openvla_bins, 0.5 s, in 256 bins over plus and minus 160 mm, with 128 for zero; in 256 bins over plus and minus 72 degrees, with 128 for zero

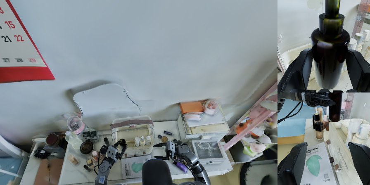R 98 346 855, -99 8 14, 3 -75 66, 56. L -98 309 874, 50 -59 63, 86 36 -36, 42. Camera 1107, -1 -65 -76

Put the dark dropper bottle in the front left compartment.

128 128 127 127 127 128 178 115 122 149 127 118 123 1
